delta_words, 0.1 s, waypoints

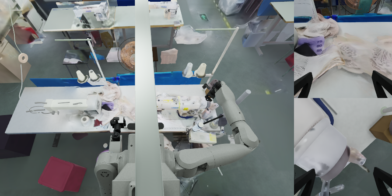R 554 1202 720, 0 99 16, 69 -11 71, 90. L -278 1337 567, -4 34 94, 100 2 3, 89. Camera 1471, -1 86 51, 100 1 0

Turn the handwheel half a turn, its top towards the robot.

done
